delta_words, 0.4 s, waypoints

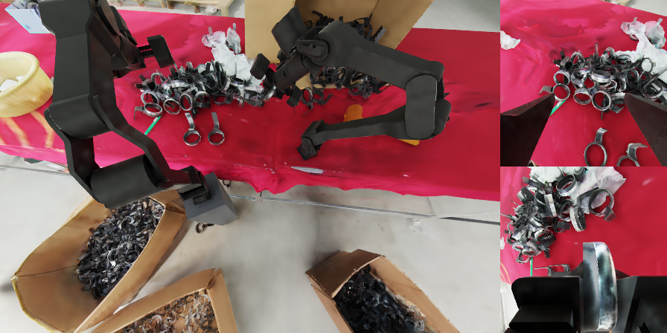R 55 372 454, -46 80 37, 81 55 -18, 6. L -320 277 452, -28 66 70, 93 0 38, 86. Camera 546, 0 92 40, 100 0 0

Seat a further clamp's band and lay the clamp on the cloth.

R left 76 down 70 near 67 tipnear 7 ccw 5 tipleft 19 close 6 L tipaway 0
